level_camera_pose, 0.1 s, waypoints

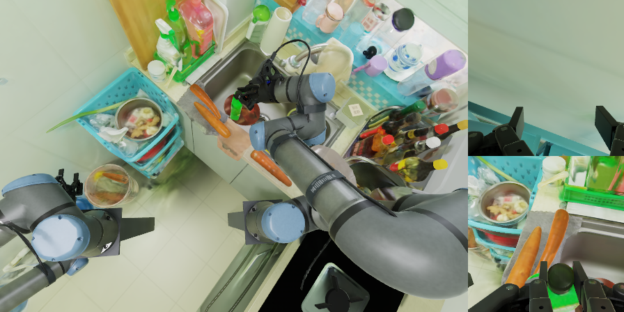R 120 711 417, -61 73 31, 45 0 89, 26. L -601 1124 194, -12 11 99, -36 -93 6, 71. Camera 1748, 14 96 25, 99 -14 0
R530678354439573531545500589026 L350781299488511599464407506071

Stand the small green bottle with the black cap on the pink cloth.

R539683327429567523532501595000 L350781298488510599464407505070
